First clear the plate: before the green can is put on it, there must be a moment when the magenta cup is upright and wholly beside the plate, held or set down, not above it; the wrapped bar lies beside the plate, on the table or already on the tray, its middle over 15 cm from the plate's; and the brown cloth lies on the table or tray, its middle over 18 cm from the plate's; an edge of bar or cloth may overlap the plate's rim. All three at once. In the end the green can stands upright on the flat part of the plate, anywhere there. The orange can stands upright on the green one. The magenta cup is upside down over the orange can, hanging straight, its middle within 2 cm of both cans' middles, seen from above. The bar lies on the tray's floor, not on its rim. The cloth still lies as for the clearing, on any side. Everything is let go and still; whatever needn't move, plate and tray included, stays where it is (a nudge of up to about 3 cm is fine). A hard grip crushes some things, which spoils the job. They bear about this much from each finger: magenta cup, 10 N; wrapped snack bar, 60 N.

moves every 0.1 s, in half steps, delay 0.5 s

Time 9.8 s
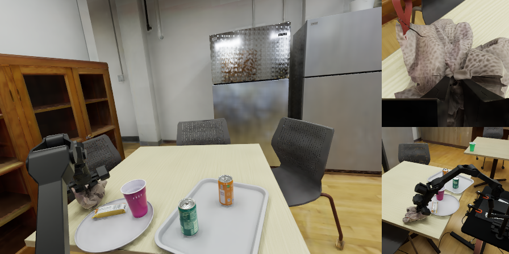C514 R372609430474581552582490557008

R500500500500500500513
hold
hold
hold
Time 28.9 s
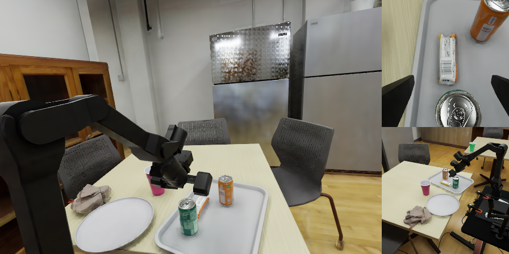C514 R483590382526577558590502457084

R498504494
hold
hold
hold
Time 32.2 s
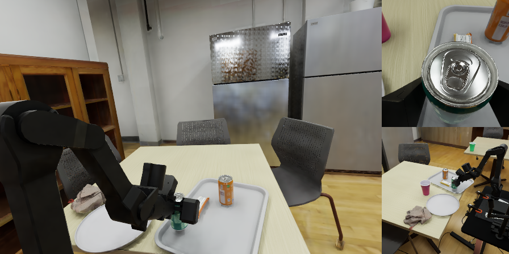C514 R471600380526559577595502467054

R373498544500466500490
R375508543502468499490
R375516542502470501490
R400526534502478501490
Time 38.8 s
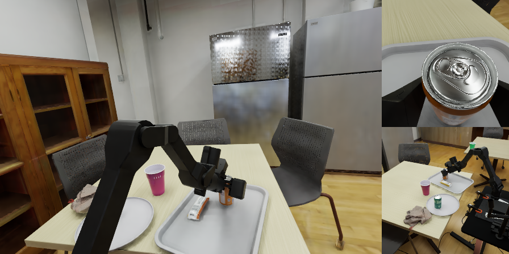C514 R519605409545557569583502444054

R466448498500494500490
R434422497500488500490
R411408495502484499490
R388418494502480499490
R381430494502478499490
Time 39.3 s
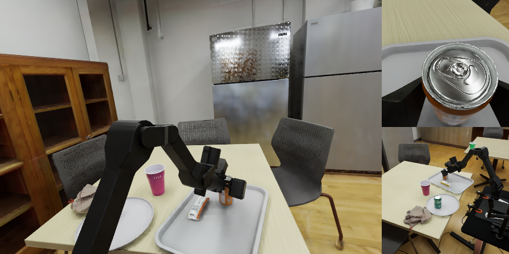C514 R519605408544558568583502444054

R375444493502476499490
R371450493500474500490
R369460493500472500490
R366466492502470499490
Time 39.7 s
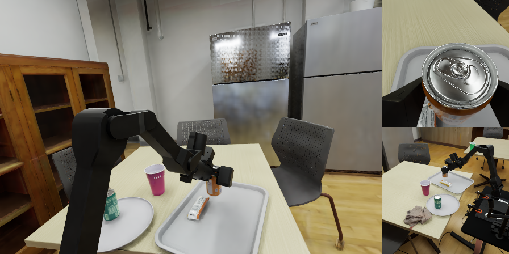C514 R505591407538559571587502452054

R366474492502468499490
R364478492502468499490
R364480492502466499490
R362480493502466499490
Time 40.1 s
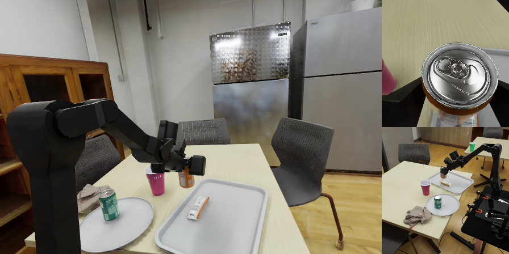C514 R479580406525559577595502468054

R364482492500466500490
R364484491501466502490
R368486491502468501490
R371490493502468501490
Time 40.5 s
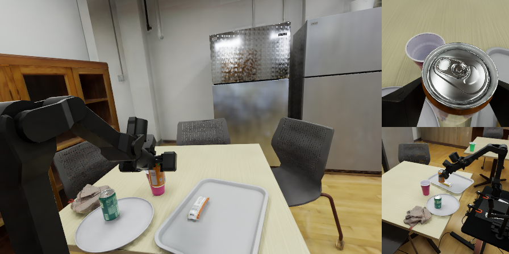C514 R452576405507559581599502490054

R405502495502476499490
R437508498502486501490
R473506502
R492498502
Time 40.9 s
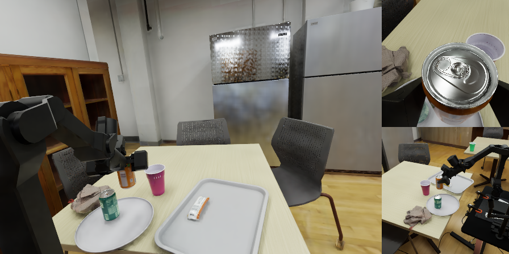C514 R425574403488559580599502513054

R501494502
R501494502
R500494500
R500494500
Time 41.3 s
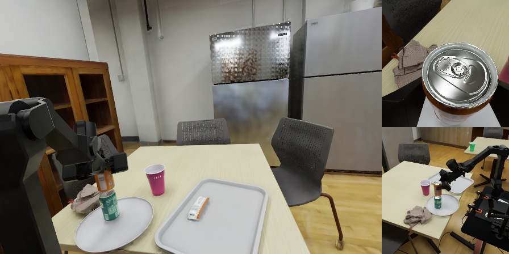C514 R407575402476559577596503528054

R499494502
hold
hold
hold
hold
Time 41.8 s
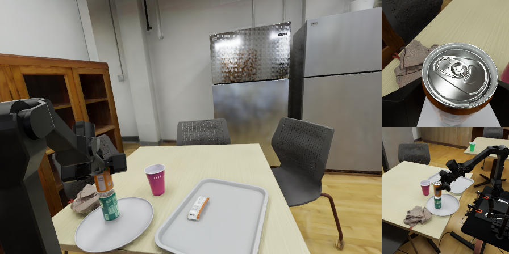C514 R407575402476558578596503528054

R500512500501498498490
R498524501
R500528500
R500522500
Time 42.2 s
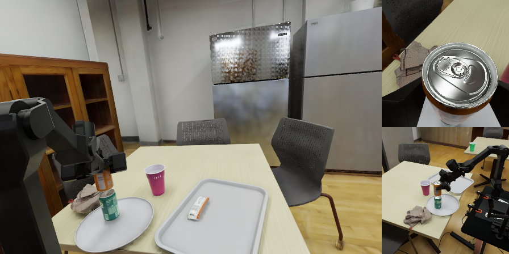C514 R407574402476558578596503528054

R500512500
hold
R500502500500498500534
R499502498500498500534
R501502498499500498525
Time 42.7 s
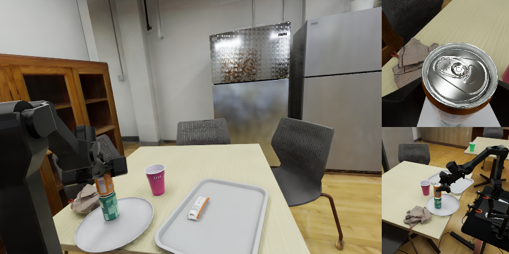C514 R407578402476558578596502529054

hold
hold
hold
hold
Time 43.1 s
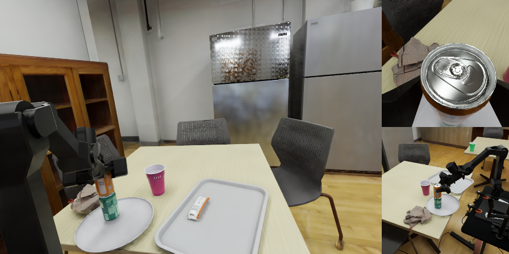C514 R407579403475557578596502529072

hold
R506486479
R514470456
R526452427505502503500
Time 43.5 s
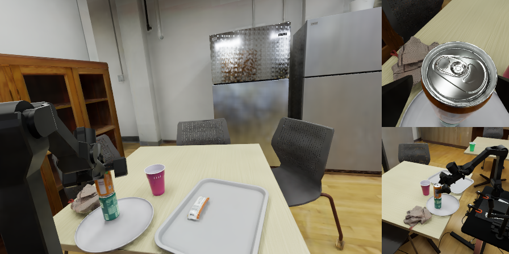C514 R407579402476558578596501529086

R538442409511502503500
R571478443516514504500
R600518487520526504500
R601554530522530504500
R585568554524526503500
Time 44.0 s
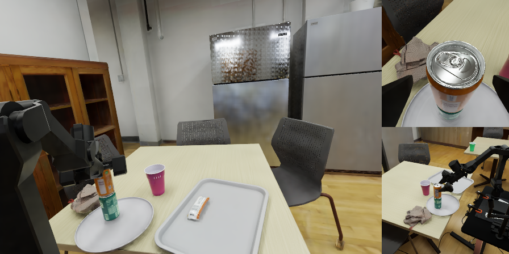C514 R409574396475557579596501529086

R565580570526520503500
R556584575526516503500
R546584578526514503500
R543584581523512501500
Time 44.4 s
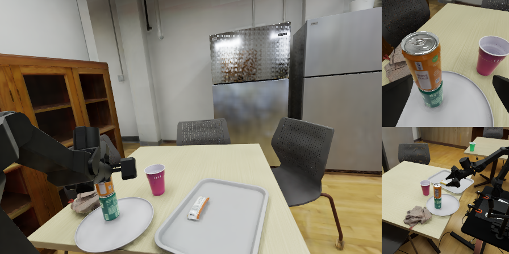C514 R424572389484546587598501517086

R536580579521510500500
R533578576519508501500
R523558556513504500500
R515538537508502500500
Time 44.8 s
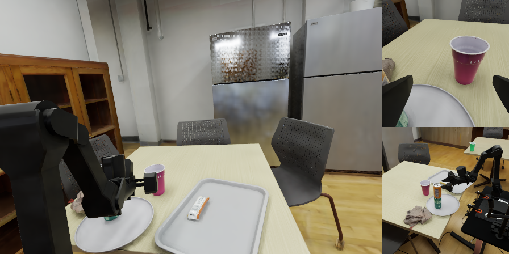C514 R437588402496530595600501504086

R508518519
R502508506
hold
hold
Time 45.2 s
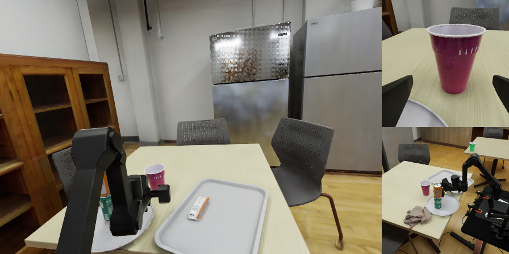C514 R444604417502516599600501498086

R501502525504500501500
R500502548510500499500
R501500566510500499500
R502502570508500500500
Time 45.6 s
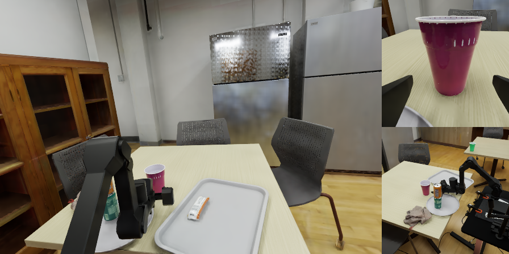C514 R446607421503514599600501497086

R502502562
R502502549
R502502527
R500500508
hold
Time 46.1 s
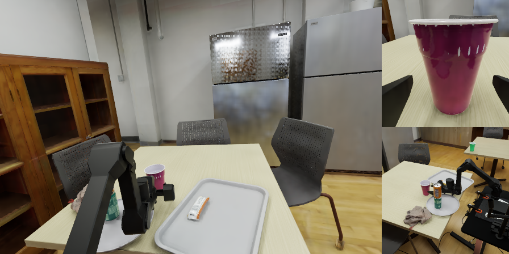C514 R446608432503508600600501497086

hold
hold
R500504500498500501490
R500502500498500501490
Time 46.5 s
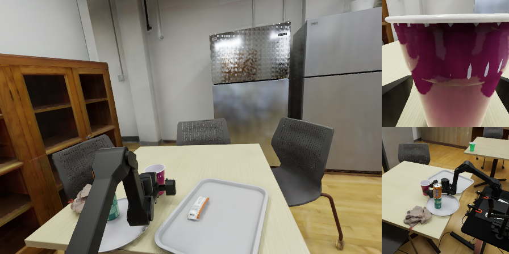C514 R446608439503507600600501497086

R500502500500500500492
hold
hold
hold
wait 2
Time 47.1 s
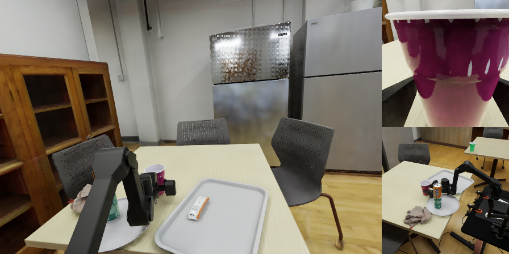C514 R446609438503507600600501497074

R499466496
R496434493
R491396490501498462500
R487376485501496425500
R489374483503496397500
R490382480505496390500
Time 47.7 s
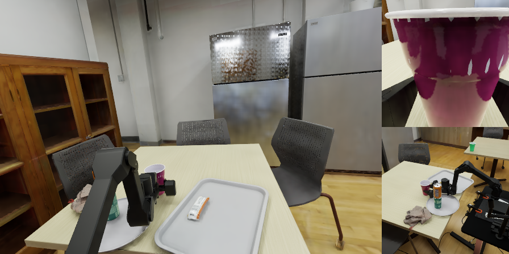C514 R446608438503507600600501497072

R489394478504496388500
R487400477504498386500
R485406471504500386500
R484410467504500386500
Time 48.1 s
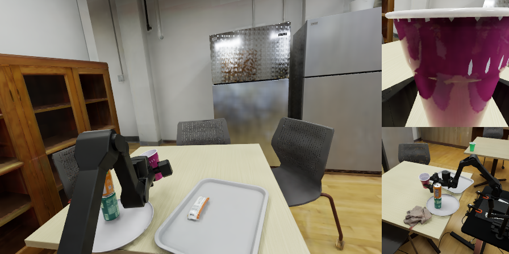C514 R444587437502506600595469500072

R482424453506498388500
R478436440506498388500
R465462425509496389500
R453480418511494388500
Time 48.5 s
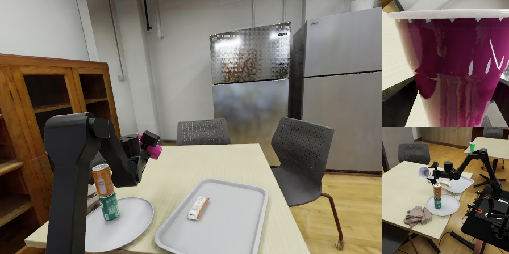C514 R442565433500503600545411502072

R431490422514490387500
R418486435517486390500
R399490447521482396500
R389492456525480401500
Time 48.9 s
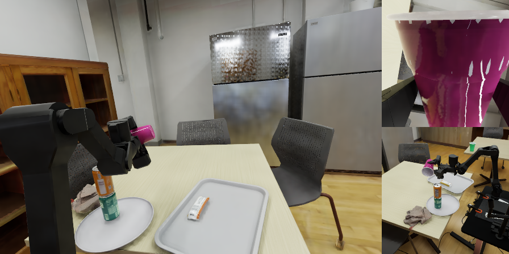C514 R438550423498499600469405499072

R413506467518484434500
R443516475511488467500
R478516488503494491500
R493506496
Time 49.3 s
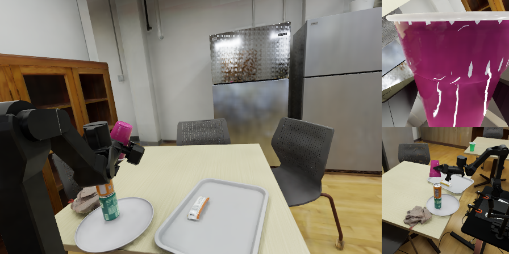C514 R423547409485496599412455485072

hold
hold
hold
hold
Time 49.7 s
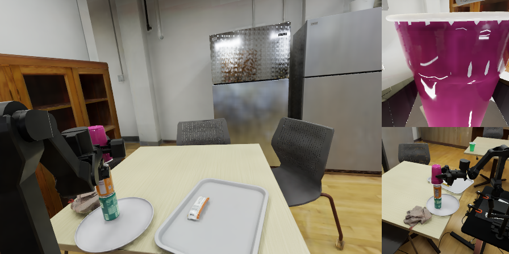C514 R407548403472494596404494471072

R500528500
R500556500
R498584501
R498598501
R500596500497500497500
R498590499494500495500
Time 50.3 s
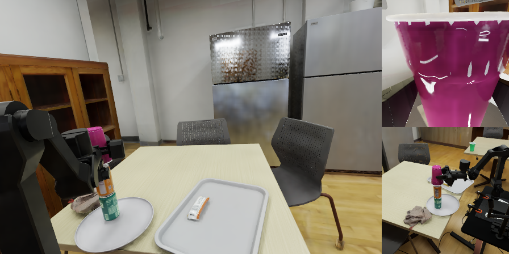C514 R407549403471494596404496471072

R498568501491500497500
R499554498491500497500
R501526498
R501510498
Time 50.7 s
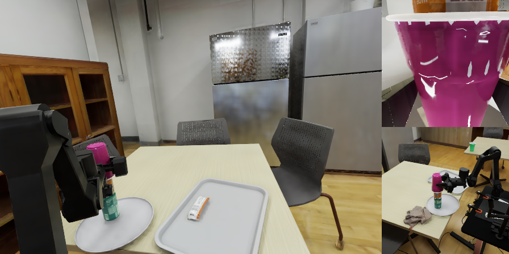C514 R407565402471494595405496471072

R500502500500500500515
R500502500500500500515
R500500500500500500508
hold
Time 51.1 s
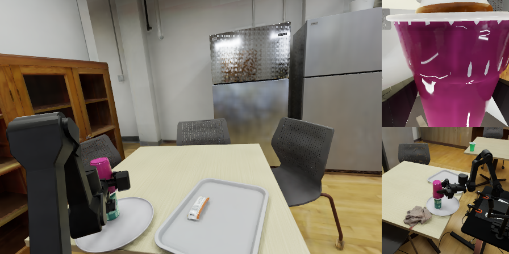C514 R406578402471500596404496471072

hold
hold
R506500477496500499500
R514498456
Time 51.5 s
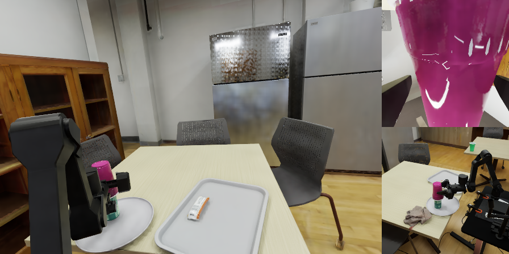C514 R407578402471500596404496471087

R521496431493500498500
R525494417491500497500
R521496431491500498500
R515500454493500498500
R506498479
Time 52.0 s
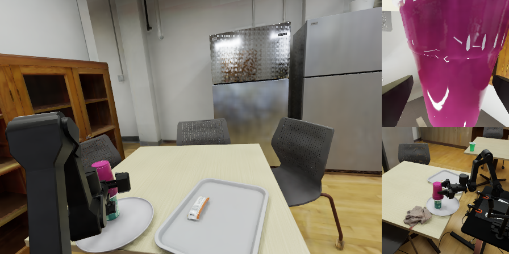C514 R407578399471502596404496471086

R502500493
hold
hold
hold
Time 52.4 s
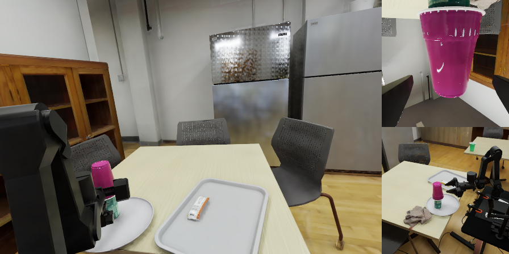C514 R412577385471507595404496471086

hold
hold
hold
hold
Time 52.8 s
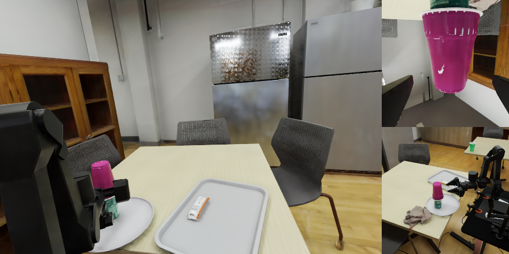C514 R412577384471508595404496471086

hold
hold
hold
hold
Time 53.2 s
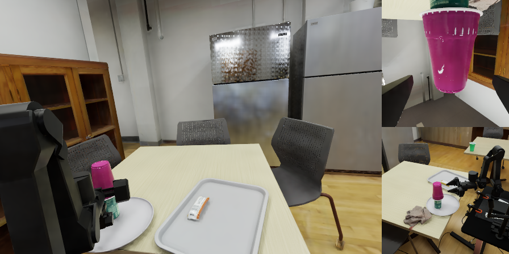C514 R412577384471508595404496471086

hold
hold
hold
hold
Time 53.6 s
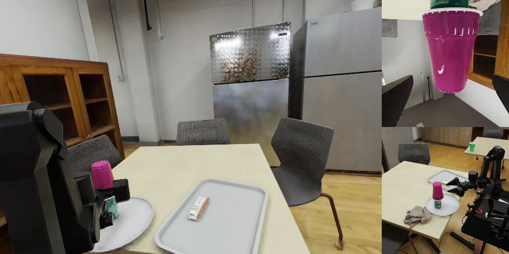C514 R412577384471508595404496471086

done
